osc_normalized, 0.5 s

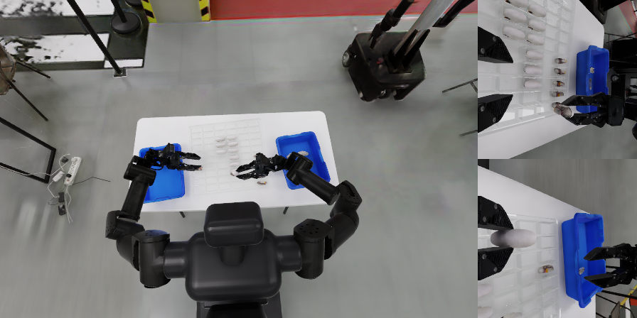R 393 -36 139, -2 85 -52, 100 2 -1, 22. L 455 168 167, 5 -85 -52, -100 -8 3, 40. Camera 6 -22 1328, 37 -2 -93, -5 -100 0

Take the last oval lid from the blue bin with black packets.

[0.042, -0.005, -0.101, -0.383, -0.014, 0.011, 1.00, 0.245, 0.381, -0.056, 0.372, 0.053, 0.036, 0.22]
